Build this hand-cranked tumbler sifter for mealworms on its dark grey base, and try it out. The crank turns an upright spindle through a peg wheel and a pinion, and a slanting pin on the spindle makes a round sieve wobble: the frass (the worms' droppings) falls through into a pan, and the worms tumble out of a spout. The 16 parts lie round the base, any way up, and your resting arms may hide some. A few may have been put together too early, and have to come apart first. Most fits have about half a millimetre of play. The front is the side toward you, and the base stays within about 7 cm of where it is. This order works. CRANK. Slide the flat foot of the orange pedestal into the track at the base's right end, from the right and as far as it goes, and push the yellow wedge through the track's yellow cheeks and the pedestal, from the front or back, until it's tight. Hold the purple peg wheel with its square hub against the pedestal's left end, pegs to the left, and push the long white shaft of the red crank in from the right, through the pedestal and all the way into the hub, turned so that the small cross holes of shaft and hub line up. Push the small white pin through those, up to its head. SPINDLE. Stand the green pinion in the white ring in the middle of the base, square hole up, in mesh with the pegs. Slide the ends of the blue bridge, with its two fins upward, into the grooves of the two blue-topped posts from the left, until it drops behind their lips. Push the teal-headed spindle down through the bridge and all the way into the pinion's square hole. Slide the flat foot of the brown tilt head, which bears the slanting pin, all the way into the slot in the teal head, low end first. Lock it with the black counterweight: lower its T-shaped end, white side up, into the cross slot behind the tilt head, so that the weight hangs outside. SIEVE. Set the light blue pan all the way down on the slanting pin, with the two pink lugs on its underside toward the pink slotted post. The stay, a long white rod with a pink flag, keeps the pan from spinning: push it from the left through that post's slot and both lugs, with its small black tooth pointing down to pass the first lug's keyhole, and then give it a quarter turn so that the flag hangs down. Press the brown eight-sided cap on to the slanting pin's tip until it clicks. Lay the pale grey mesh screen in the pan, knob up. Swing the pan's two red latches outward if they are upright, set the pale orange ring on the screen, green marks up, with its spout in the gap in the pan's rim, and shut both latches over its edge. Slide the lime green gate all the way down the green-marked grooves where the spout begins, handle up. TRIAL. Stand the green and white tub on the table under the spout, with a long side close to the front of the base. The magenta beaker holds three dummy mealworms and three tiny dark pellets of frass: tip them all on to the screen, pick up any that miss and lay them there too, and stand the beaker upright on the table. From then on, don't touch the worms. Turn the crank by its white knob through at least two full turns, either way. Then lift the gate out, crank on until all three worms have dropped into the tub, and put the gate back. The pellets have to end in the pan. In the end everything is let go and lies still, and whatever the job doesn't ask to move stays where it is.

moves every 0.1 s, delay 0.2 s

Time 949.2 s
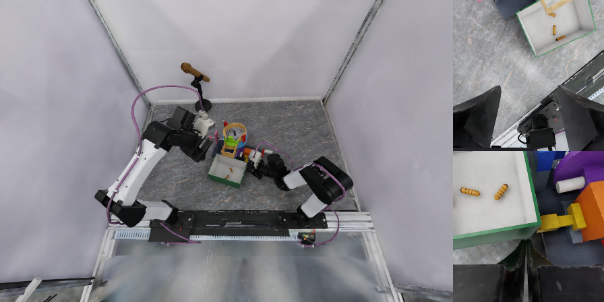C560 R516737363422543546551500586002 L464675350538586535570499428070

R493496510501502502500
R493495510
R493495510
R493494510
